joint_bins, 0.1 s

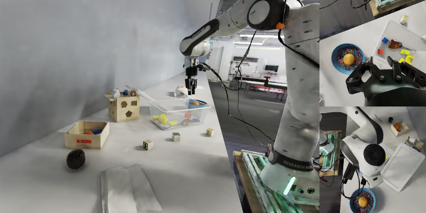R joints -22 15 -26 -103 6 106 -29, 405 -407 158, -15 12 -98, 34 94 7, 57. Camera 357 616 358, 23 -93 -29, -96 -27 8

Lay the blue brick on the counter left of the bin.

130 125 131 123 123 129 121 166
